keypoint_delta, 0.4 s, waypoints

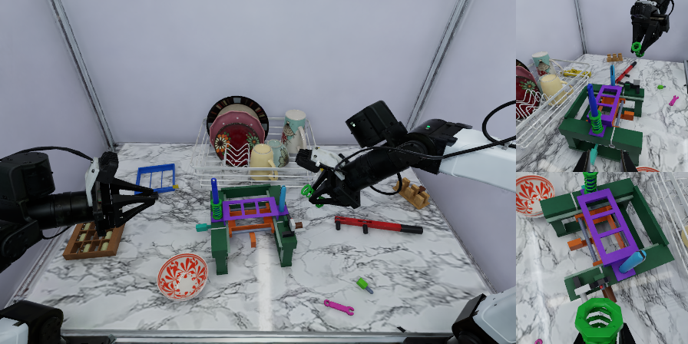R 132 429 432, -63 75 20, 23 -7 97, 22. L -212 393 387, 88 19 43, 42 7 -90, 24. Camera 652, 1 64 77, 100 -2 0

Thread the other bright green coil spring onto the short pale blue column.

R491497526443413528433418486 L500500500498500504502501496
